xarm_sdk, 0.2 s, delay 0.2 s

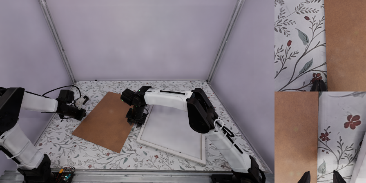R 278 39 30, 5 19 -98, -30 -93 -20, 30. L 360 359 19, 52 -19 -83, -37 -93 -1, 0. Camera -179 3 650, 77 2 -63, 2 -100 -2
right.set_servo_cartesian([277.6, 39.2, 30.3, -168.6, 0.4, -17.4])
right.set_gripper_position(290)
left.set_servo_cartesian([359.7, 358.6, 19.3, -179.0, -33.5, -22.4])
left.set_gripper_position(0)

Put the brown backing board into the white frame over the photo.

right.set_servo_cartesian([271.5, 33.2, 12.4, -170.7, 0.0, -18.0])
right.set_gripper_position(283)
left.set_servo_cartesian([367.2, 365.3, 9.1, -177.3, -34.2, -21.8])
